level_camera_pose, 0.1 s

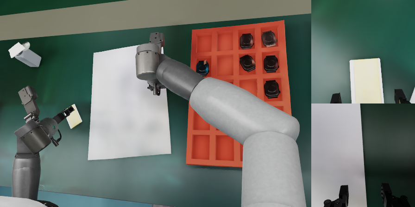R -221 825 334, -11 99 12, 99 11 4, 40. L -585 792 261, -28 82 50, 87 0 49, 65. Camera 870, -28 91 31, 96 29 0
R445706333489599512599511504040 L354698315472582550587500549065

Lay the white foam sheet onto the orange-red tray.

R444708333489599512599510505040 L354698315472582550587500549066
